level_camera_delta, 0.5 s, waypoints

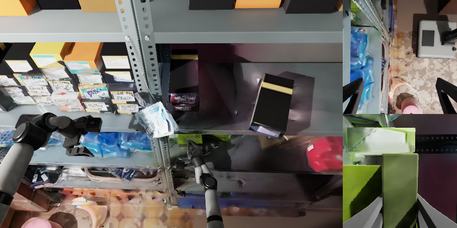R 52 1099 589, -36 0 93, 0 -100 0, 37. L -299 735 403, 44 90 -1, -2 0 -100, 89. Base. Camera 816, -3 82 58, 100 4 0

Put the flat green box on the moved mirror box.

R500500500500500500463 L500500500500500500499 B500500500
